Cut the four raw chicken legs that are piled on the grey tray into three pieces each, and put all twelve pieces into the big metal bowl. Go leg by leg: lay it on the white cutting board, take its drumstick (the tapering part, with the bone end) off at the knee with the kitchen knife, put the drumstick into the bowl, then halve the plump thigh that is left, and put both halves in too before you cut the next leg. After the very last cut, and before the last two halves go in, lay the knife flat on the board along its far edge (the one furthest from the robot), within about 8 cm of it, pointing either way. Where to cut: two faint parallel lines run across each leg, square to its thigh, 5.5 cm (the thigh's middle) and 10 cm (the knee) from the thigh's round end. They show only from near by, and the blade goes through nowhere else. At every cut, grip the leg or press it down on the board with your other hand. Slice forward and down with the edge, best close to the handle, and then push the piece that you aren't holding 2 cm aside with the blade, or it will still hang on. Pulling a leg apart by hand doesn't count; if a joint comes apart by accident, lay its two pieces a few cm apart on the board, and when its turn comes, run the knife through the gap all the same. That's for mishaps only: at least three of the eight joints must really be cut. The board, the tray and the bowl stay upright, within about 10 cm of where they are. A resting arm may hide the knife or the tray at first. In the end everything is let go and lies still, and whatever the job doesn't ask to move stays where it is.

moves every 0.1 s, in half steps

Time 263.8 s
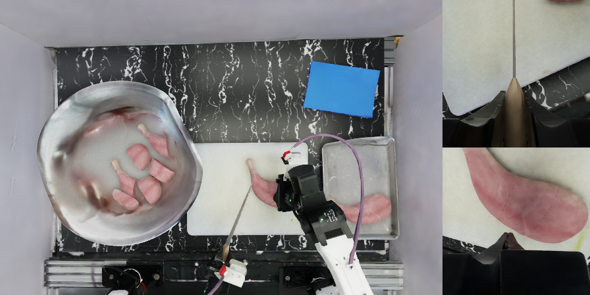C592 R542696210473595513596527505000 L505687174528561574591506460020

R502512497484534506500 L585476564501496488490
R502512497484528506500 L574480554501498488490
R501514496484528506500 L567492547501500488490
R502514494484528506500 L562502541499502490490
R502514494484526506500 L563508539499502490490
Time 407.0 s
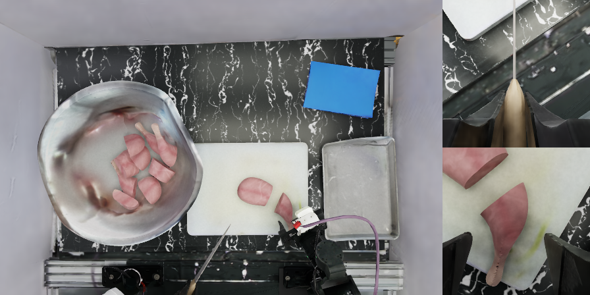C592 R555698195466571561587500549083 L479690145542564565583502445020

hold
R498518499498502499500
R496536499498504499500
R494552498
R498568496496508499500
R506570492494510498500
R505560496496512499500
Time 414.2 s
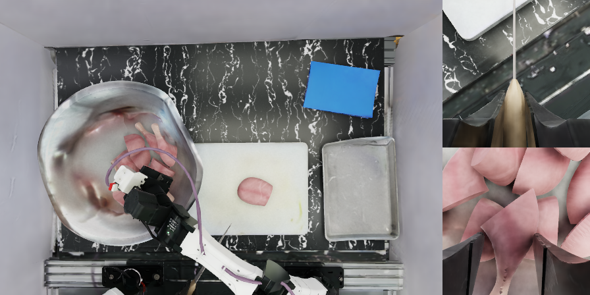C592 R444701221443574536554501584056 L479690145542564565583502445020

R484508502502492501490
R486510500502492501490
R487510498500492500490
R489510498500494500490
R489510498500494500490
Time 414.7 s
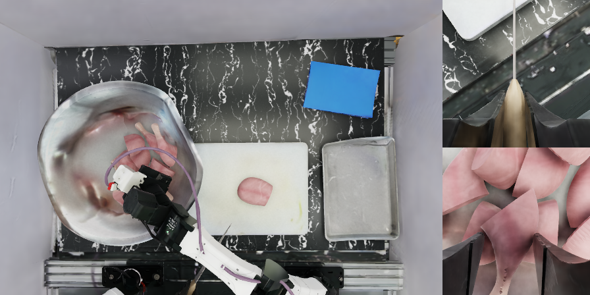C592 R443701221443573537554501584056 L479690145542564565583502445020

R491508496501492498490
R491508496501492498490
R491508496500494500490
R493510496500494500490
R496508495
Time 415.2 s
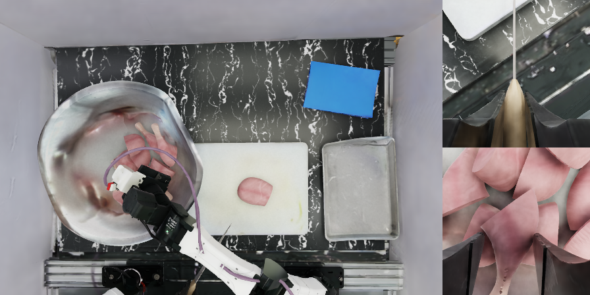C592 R442701222442573537553500585056 L479690145542564565583502445020

R496508495
R496508495
R496508495
R496508495
R499508494
R499508494
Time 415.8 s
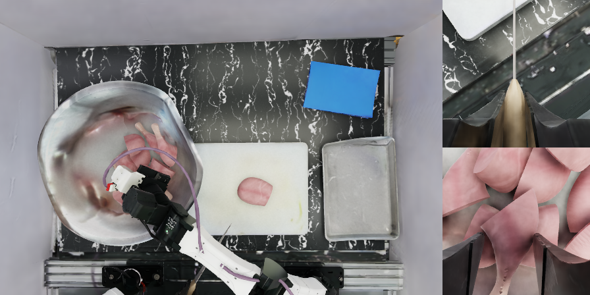C592 R442701222441572536552499585056 L479690145542564565583502445020

R499508494
R501506496
R502508494
R502506494
R502506494497500498517
R502506494497500498517
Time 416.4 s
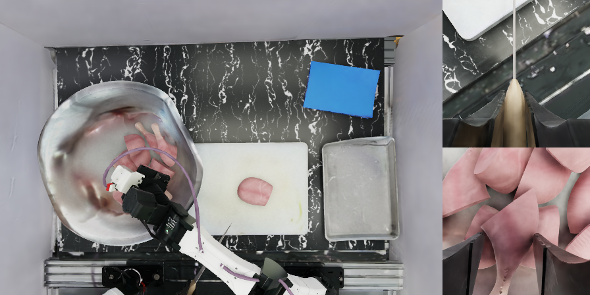C592 R441702221441573535552500586063 L479690145542564565583502445020

R502506494497500498516
R503490499
R506490502
R506490502
R506490502
R510468499
R514448497
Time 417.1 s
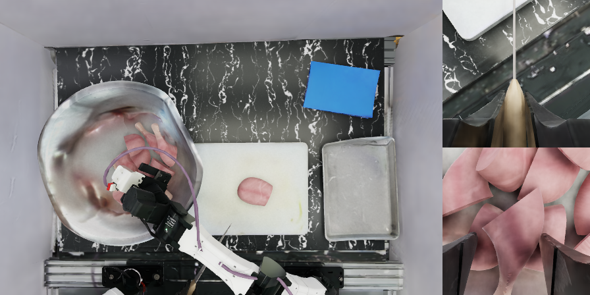C592 R442703220442574534551501586071 L479690145542564565583502445020

R519422493498504499500
R521394494499508502500
R519380500500512507500
R537376503495522511500
R559384498489534509500
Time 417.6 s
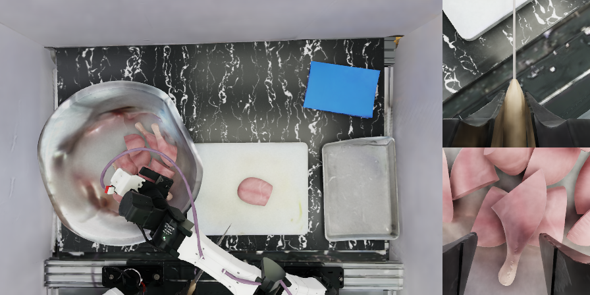C592 R446698216447579530554504584071 L479690145542564565583502445020

R558390500491532511500
R570388506491536513460
R581396515492538516460
R585414520493538514460
R593418530492542516466
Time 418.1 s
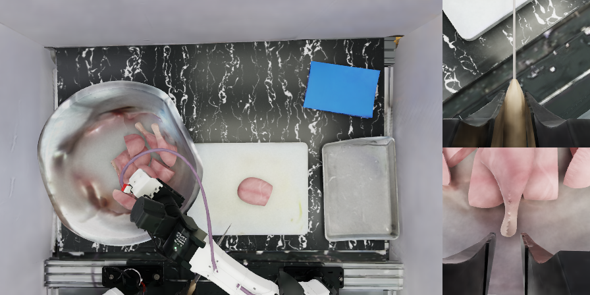C592 R458692211455585527567512573021 L479690145542564565583502445020

R592420532493544517471
R581422527493538517487
R580422524495540518500
R581422522493540517500
R580432517495538516500
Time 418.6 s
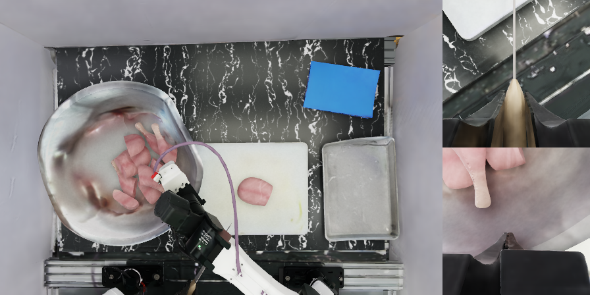C592 R472688212458587527580521557000 L479690145542564565583502445020

R593440516489538512500
R606456510486540507500
R592458513489536509500
R593458511491538511500
R592456510491538511500
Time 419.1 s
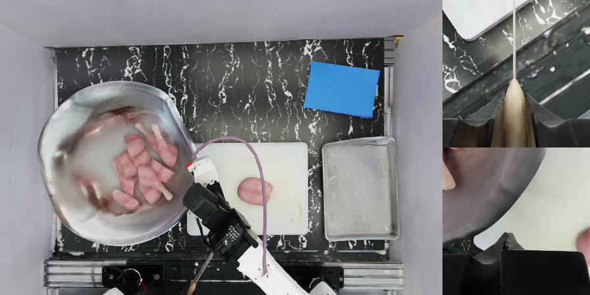C592 R489689211465591523589525537000 L479690145542564565583502445020

R583458509492536512500
R586464511492538512500 L508500513500498500490
R590472509491538511500 L518498524501496498490
R582476506492534509500 L521496526
R584478508492536509500 L536494543504494498490
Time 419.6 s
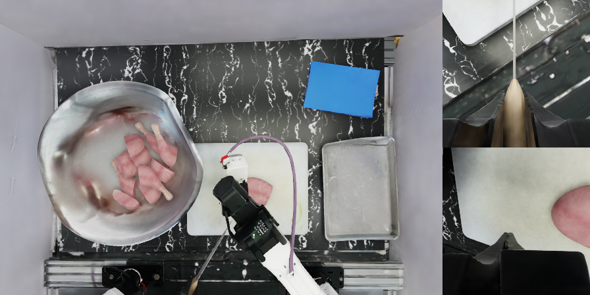C592 R504690210469593519595528515000 L481689148541563566585501447020

R584480508492536509500 L547492555506494499490
R583482505493534507500 L556492561506494499490
R584482508493534507500 L563490564507494500490
R582484506493534507500 L571488564507496497490
R583488502491534506500 L575486569505496496490
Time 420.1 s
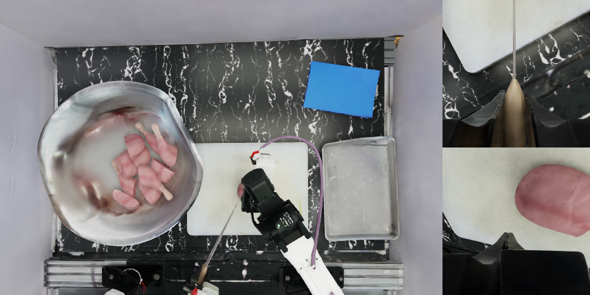C592 R518693210472595513595529494000 L489688160535561571589503454020

R584494500491534506500 L577484572506496494490
R581500501491534506500 L578482574506496494490
R578504499491532506500 L578482574507496493490
R563502503495528504500 L578484574507496493490
R550498504498524503500 L577486575507494493490
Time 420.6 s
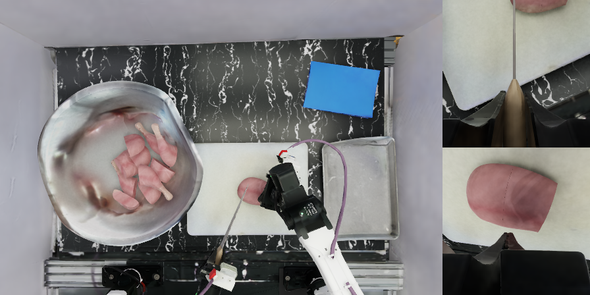C592 R532699208474596506593527474000 L500686174530559575592504460020

R537494505502520504500 L575486576507494493490
R527490506504516505500 L559488556506496492490
R521486509507512504500 L553500547504498493490
R514480514509508504500 L547510538504500493490
R512478515512508503500 L548518539503502495490
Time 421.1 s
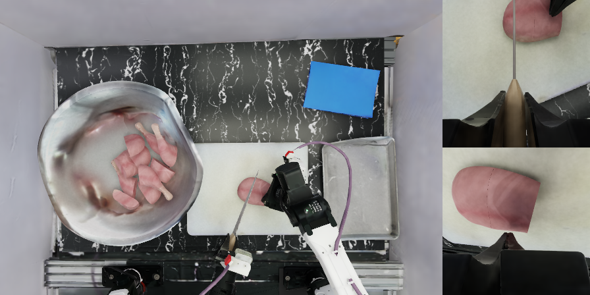C592 R534700207474596504591526469000 L509687182528557578593504463020

R512478515512508503500 L544518539502500494490
R512478515512508503500 L539512535502500494490
R510480514511506502500 L536502529501500491490
R507484512509504501500 L532500524502502489490
R503494507 L527504520503502492490
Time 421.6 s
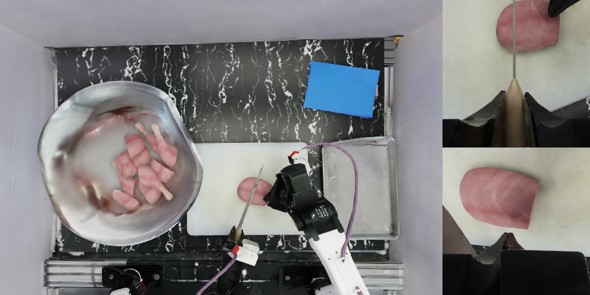C592 R535698209472596509590529467000 L513690186528556578593504464020

L526508519502502494490
R502504501 L524514521
L524514521
L523508520502500494490
L522500517503500492490
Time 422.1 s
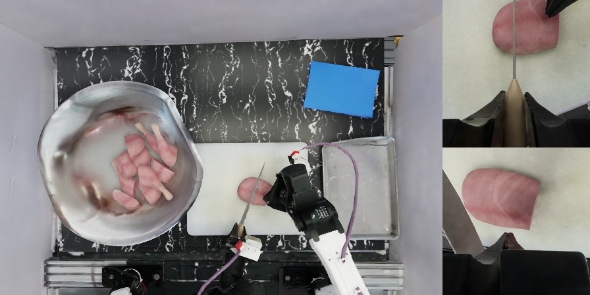C592 R535697209472596510590530467000 L515693188528557578593505464020

L519496515503502492490
L517494514502502494490
L516496513502500494490
L513496513502500494490
L511498512
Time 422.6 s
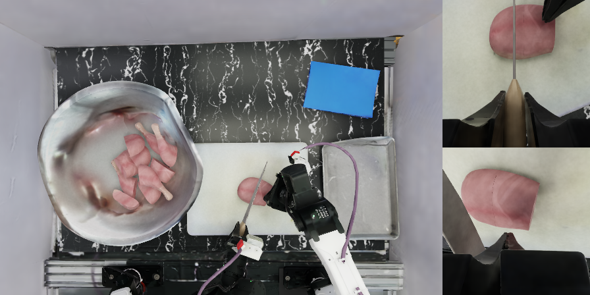C592 R535698209472596510590529467000 L516692189529555578593503464020

L507498507
L504500501
hold
hold
hold
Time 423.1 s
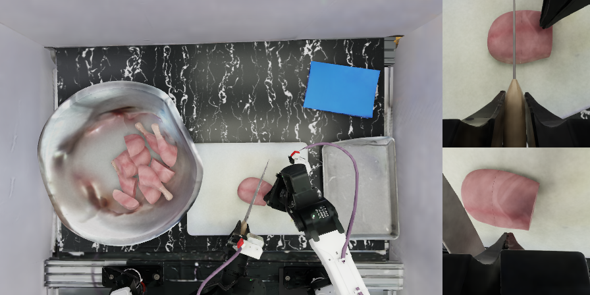C592 R535698209472596510590529467000 L517692190530555578593502463020

L499504497
L498504499
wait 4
R499514502500506500500 L504510501496504502490
R498524503500512500500 L509516504493506503490
R497526505500512500500 L511518505493506503490
R496524507502510501500 L509516508
R493520510503506502500 L509508508
R494522508 L509504508
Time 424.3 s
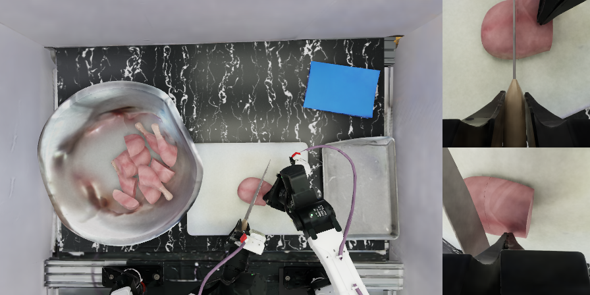C592 R535701209473596510588529462000 L518696190531558575592503460020

R496518507 L507500507
R496518507 L504500508
R496520507 L500500507
R497522505 L500500507
R497520505 L498500506
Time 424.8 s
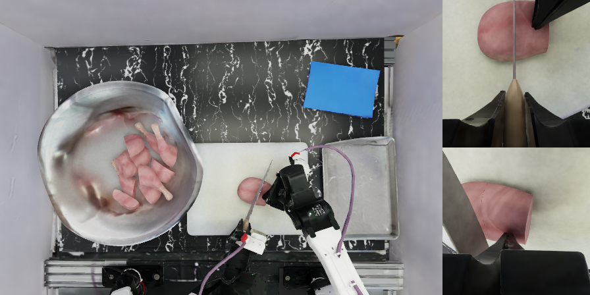C592 R535703209473596511588529462000 L519696190532558575592502460020

R497520505 L498500506
R497520505 L498500506
R497518505
R497518505
R497518505
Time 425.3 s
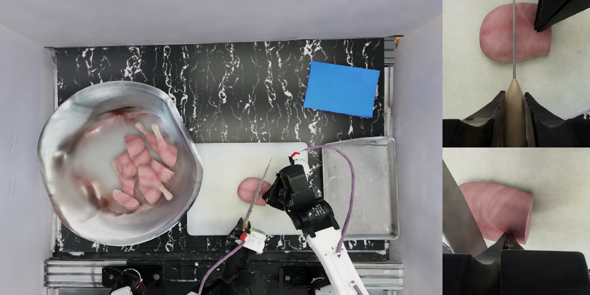C592 R535703209473596511588529462000 L519696191531557576592502461020

R497518505
R497518505
R497518505
R497518505
R497518505
R497518505
R497520505
R497518505
R497518505 L498500499
R497518505 L496500499503498499490
R497518505 L496500499
R497518505 L496500499
R497518505 L493502500
R497518505 L493502500
R497520505 L493502500
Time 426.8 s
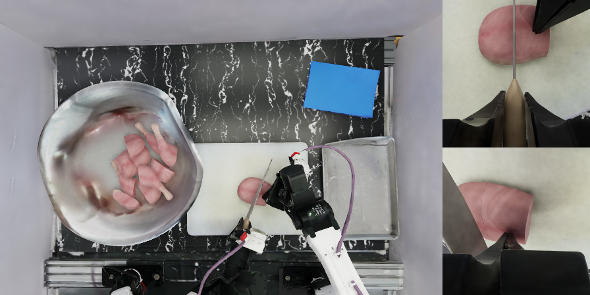C592 R535703209473596511588529462000 L519696191532557576592501461020

R497518505 L491502499
R497518505 L493502500
R497518505 L493500500
R497518505 L497496501
R497518505 L497496501
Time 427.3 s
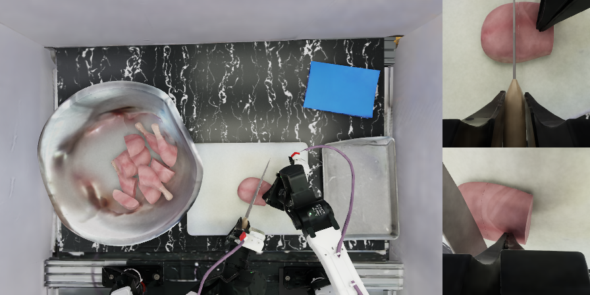C592 R535703209473596511588529462000 L518697191531557576592502461020

R497518505 L500496500
R497520505 L500496500
R497518505
R497518505
R497518505 L500506500
R497518505 L500514500498502499490
R497518505 L502520504
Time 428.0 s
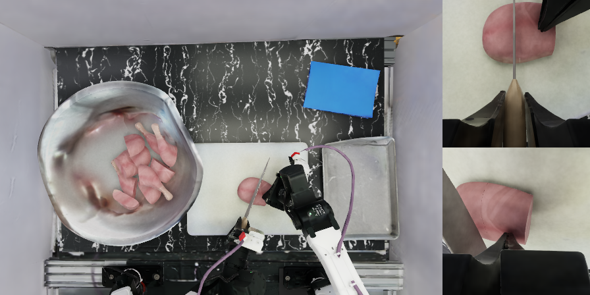C592 R535703209473596511588529462000 L518697191530557577592502462020

R497518505 L504524505497504501490
R497518505 L511526509
R497518505 L510532514
R497518505 L511540517496504502490
R497518505 L508542517493504503490
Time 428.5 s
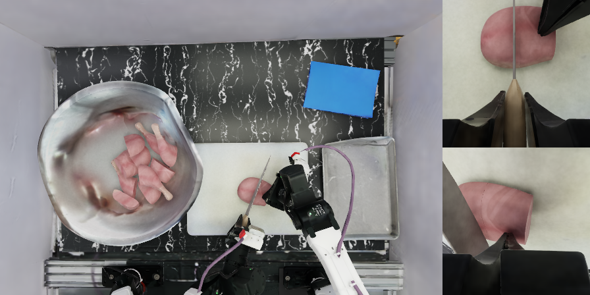C592 R535703209473596511588529462000 L519698193531555578593501462020

R497518505 L505538511493504503490
R497518505 L504542508492504504490
R497518505 L503548507491506506490
R497518505 L501550506492506509490
R497520505 L500554507491506511490
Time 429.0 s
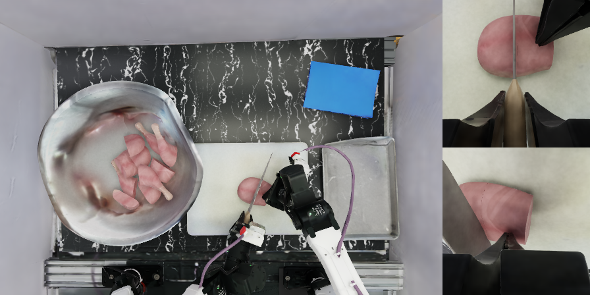C592 R535703209473596511588529462000 L521700195532553578593499462020

R497518505 L497558508491506511490
R497518505 L496550509492504509490
R497518505 L494542508492504509490
R497518505 L494542508492504509490
R497518505 L494542506492504509490
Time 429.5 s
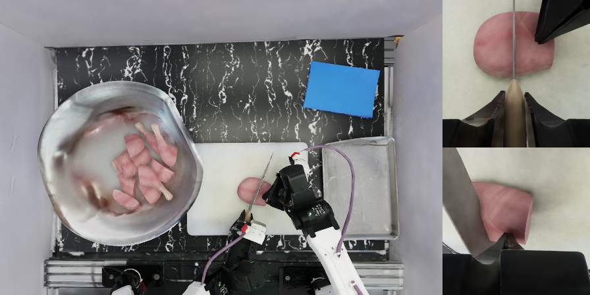C592 R535703209473596511588529462000 L521701195533553578592500462020

R497518505 L494540506490504508490
R497518505 L494540506490504508490
R497518505 L494540506490504508490
R497518505 L493538503490502508490
R497518505 L493536503493502507490
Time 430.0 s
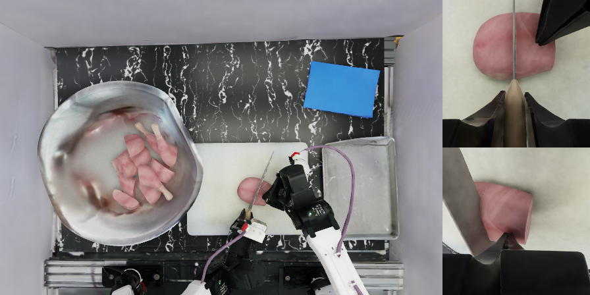C592 R535703209473596511588529462000 L522702196533554578592500461020

R497518505 L492534502493502507490
R497518505 L491532499493502507490
R497518505 L491532499493502507490
R497518505 L492532497491500506490
R497520505 L491530496491500506490
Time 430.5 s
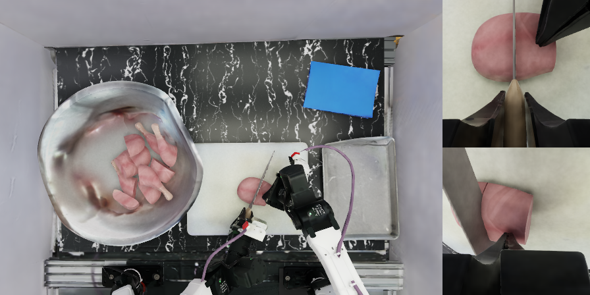C592 R535703209473596511588529462000 L522703197533554578592500460020

R497518505 L491528496491500506490
R497518505 L489526495493500507490
R497518505 L490524493493500507490
R497518505 L491520492493500507490
R497518505 L500500500500500500490
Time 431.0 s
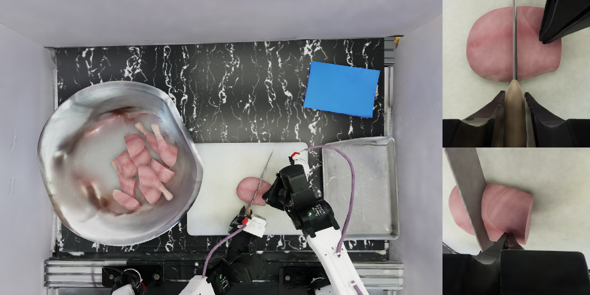C592 R535703209473596511588529462000 L522706197533556576592500461020

R497518505
R497518505
R497518505
R497518505
R497518505
R497518505 L491492492499502504490
R497518505 L484486487499502509490
R497518505 L477484492497502508490
R497518505 L470484495497502508490
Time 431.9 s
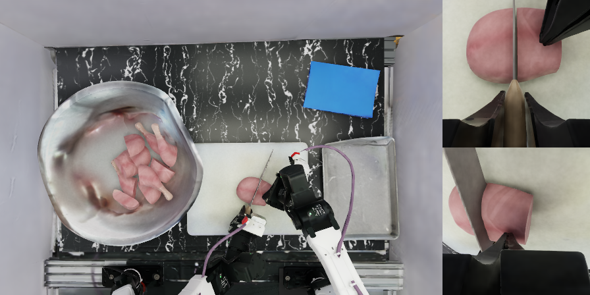C592 R535703209473596511588529462000 L522706198533556576592499461020

R497518505 L464484496497502508490
R497520505 L466484497499502509490
R497518505 L462482499502500508490
R497518505 L460482502502500508490
R497518505 L456482505503500509490
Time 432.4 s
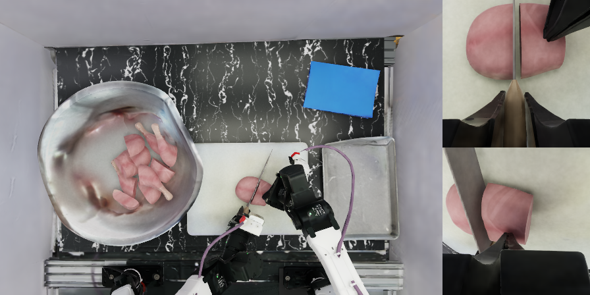C592 R535703209473596511588529462000 L520706197534558574591498459020

R497520505 L458482506503498509490
R497518505 L465482506504498508490
R497520505 L474480502504500505490
R497518505 L477480502504500505490
R497518505 L479482503504500505490
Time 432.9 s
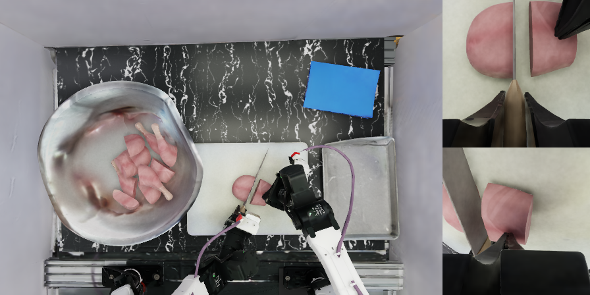C592 R535703209473596511588530462000 L517706198533558574591500460020

R497518505 L480482501504500505490
R497518505 L484482502
R498518506 L492482502
R498518506 L501482503
R497518505 L507482504505498496490
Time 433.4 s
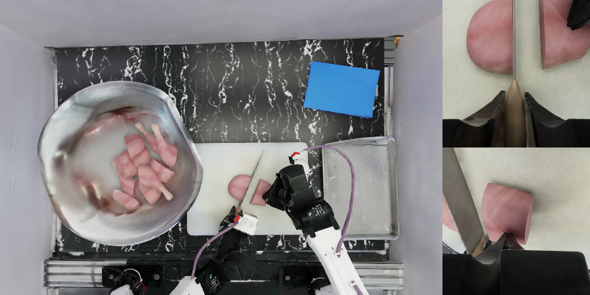C592 R535703209473596511588530462000 L514706197531560574591504459020

R497518505 L510482507504498493490
R497518505 L510482507506498492490
R498518506 L513482506506498492490
R497518505 L511484505504498493490
R497518505 L511484505504498493490
R497518505 L511486505503498492490
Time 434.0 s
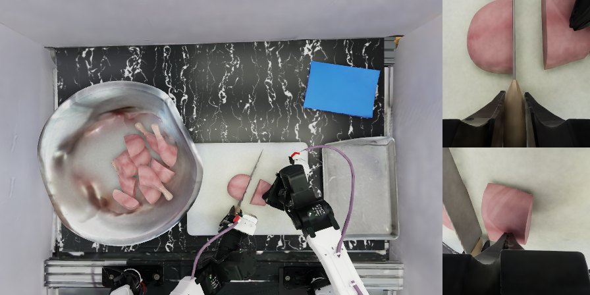C592 R535703209473596511588530462000 L513705198530560574591505459020

R498518506 L512486503503498492490
R498518506 L512488503503500492490
R497518505 L513492502502500494490
R497518505 L510494499
R497518505 L508498498
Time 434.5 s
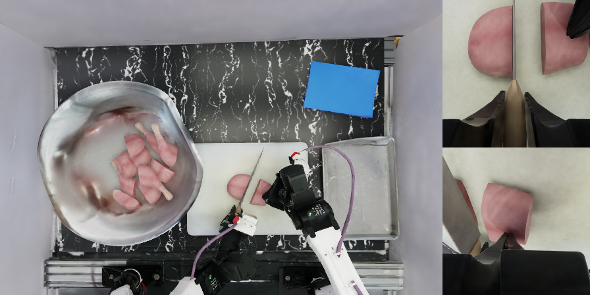C592 R535703209473596511588530462000 L514704199530558576592504460020

R497518505 L507498497
R497518505 L506500499
R497518505 L506500499
R498518506 L504500501
R498518506 L506500499
R498518506 L506500499
R497518505 L503500499
R497518505
R497518505
R498518506 L501504498
R497518505 L502504497
R502498504502496497500 L508480496
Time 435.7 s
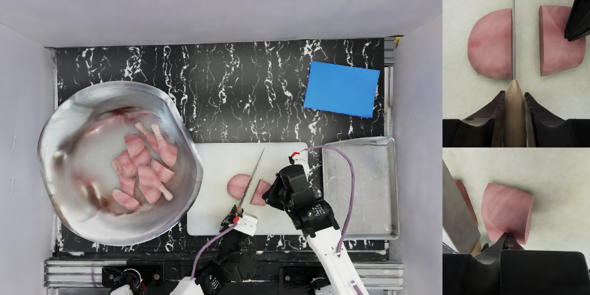C592 R535703209473596511588530462000 L514703199531557576592503461020

R505480503503492492500 L512458493
R521444497505482484500 L507424497
R538408494508474477500 L496402499
R557398483510470473540 L486418507499508504490
R571402468510468473540 L484446513500516507490
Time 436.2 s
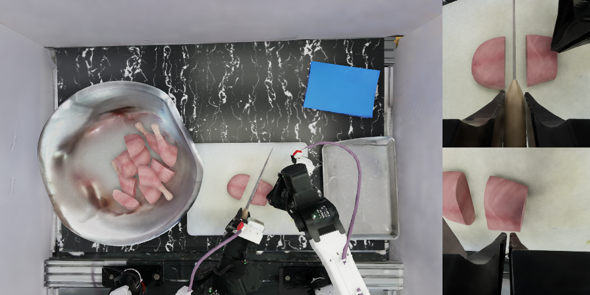C592 R539696209480597512593523470022 L518687200535554577591498460020

R581414453509468475540 L483484515500524514490
R588422450507470476523 L483512525501530520490
R594426456508470477519 L490516529504536519490
R591430457508470477510 L499514531504542515490
R591430457510470478500 L506514535507548512490
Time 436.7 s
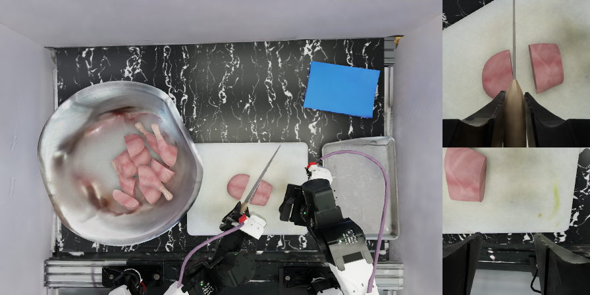C592 R553686202490599513598512485060 L517685206543555572584504446020

R590432454510470478500 L508520539509552511490
R576442461508474481500 L508524532508546510490
R564452465504478483500 L511530534509550511490
R551460469503480485500 L515538536508556513490
R536470478501484488500 L517544543510564514490
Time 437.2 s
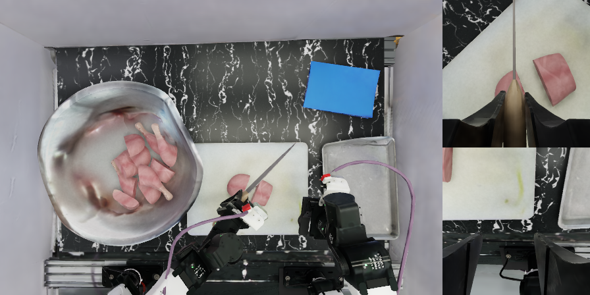C592 R564680197497599515600503496060 L517685215557553563569510429020

R524470485503488492500 L520544549510566514490
R515474488503492495500 L526530551512568511490
R510474492504494498500 L536514550516572505490
R509476494504496498500 L536508548516574505490
R509476494 L532514545514574507490
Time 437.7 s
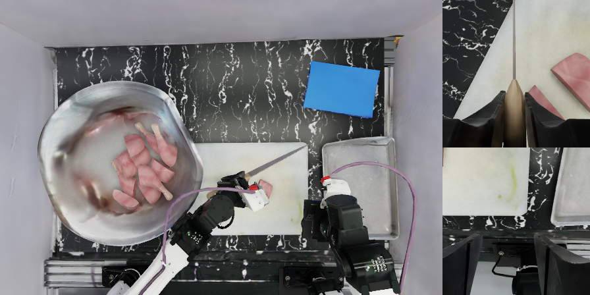C592 R566679195499599514600501500060 L520688228571553545542519411020

R508476496 L527526539511574509490
R506480502 L520536532508574510490
R503490502 L516548520507574512490
L512556511504574512490
L510568499501558510490
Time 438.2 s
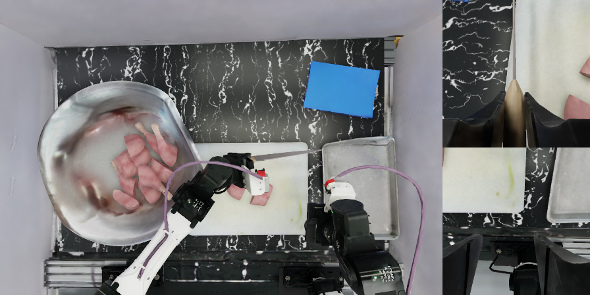C592 R567676195499599517600501501060 L524689240581554524510529405020

L506578492496542507490
L502586479491528503490
R499504502 L500588478489520502490
L499584480491516499490
L498582482492514497490
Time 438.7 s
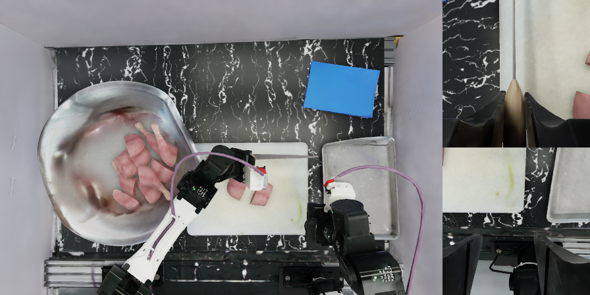C592 R567676195499599517600501501060 L525698240581556516499529404020

L495570482492512497490
L495556482491510499490
L495544475491510499522
L495536468491510499522
L495538461491510499520
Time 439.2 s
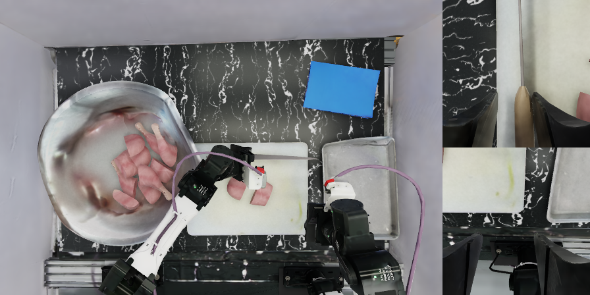C592 R567676195499599516600501501060 L525702240582555516499530405039

L492540451490510501500
L493530450490510501518
L492518454490510501518
L496502459493508500514
L497496457493508500500
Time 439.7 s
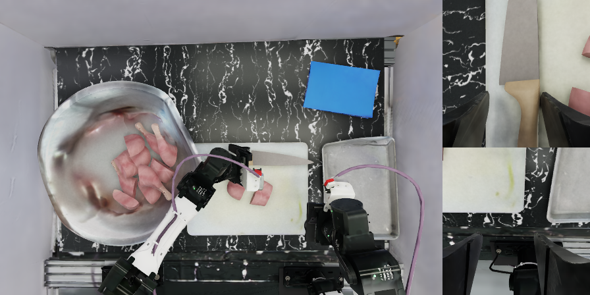C592 R567676195499599516600501501060 L524704238582555515498530405058

L497500455493508500500
L495504453490508501500
L494490455490508501500
L494472458490506501500
L492454451489506502500
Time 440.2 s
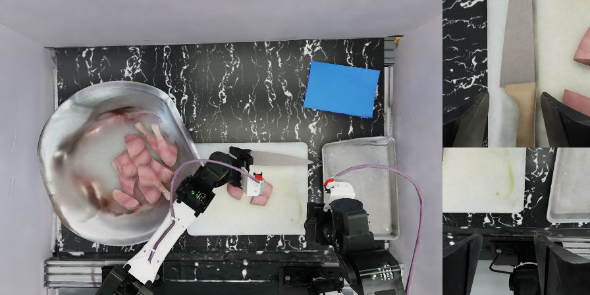C592 R567676195499599516600501501060 L524699236583554516498531405058

L487444443488506504500
L486462445481492507529
L484484451473476511529
L483508457468464515521
L477530458463456519500
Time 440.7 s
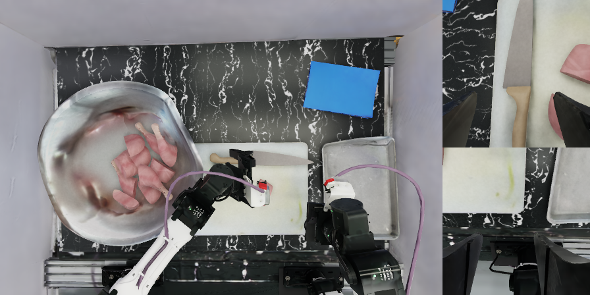C592 R567676195499599516600501501060 L525688232581554521507528404087

L472538460462452521500
L466538461462448521500
L464538460462448521500
L463538459462448521500
L461540457462448521500
